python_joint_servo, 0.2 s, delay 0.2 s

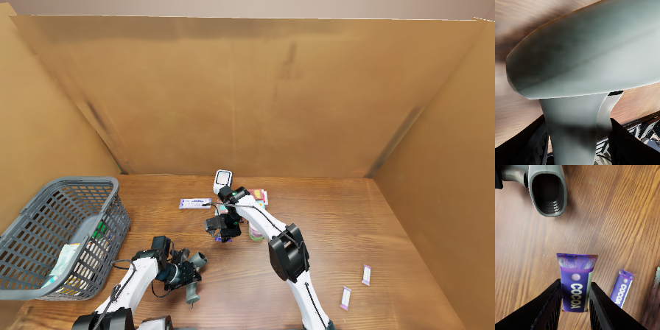R joints 37 131 119 -77 -24 -71, 320 80 119, -21 34 -92, 95 30 -11, 25. L joints 9 72 34 -55 30 -5, 173 187 75, 4 -49 -87, 25 -84 49, 49. Camera -45 -14 913, 71 0 -71, 1 -100 1
right.servo_j([0.648, 2.290, 2.073, -1.346, -0.417, -1.231])
right.gripper.move(0.025)
left.servo_j([0.159, 1.262, 0.598, -0.955, 0.523, -0.085])
left.gripper.move(0.049)

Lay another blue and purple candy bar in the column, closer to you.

right.servo_j([0.794, 2.496, 2.202, -1.349, 0.172, -0.801])
right.gripper.move(0.019)
left.gripper.move(0.043)
